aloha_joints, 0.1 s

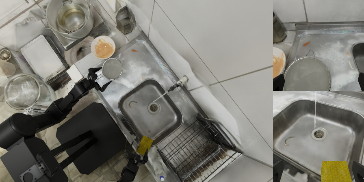R joints 12 32 -1 -119 -37 12 42, 362 -232 256, 78 41 -47, 46 -89 -3, 94. L joints 3 -6 3 119 5 0 -54, 448 243 315, 93 3 -37, 2 -100 -2, 100. Camera 489 -26 1287, 6 8 -99, 81 -58 0
[0.061, -0.102, 0.054, 2.072, 0.092, 0.008, -0.947, 1.00, 0.216, 0.565, -0.011, -2.079, -0.640, 0.202, 0.731, 0.94]

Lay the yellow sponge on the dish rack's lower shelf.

[0.058, -0.097, 0.050, 2.072, 0.086, 0.009, -0.944, 0.99, 0.397, 0.650, -0.120, -2.023, -0.647, 0.306, 0.555, 1.00]
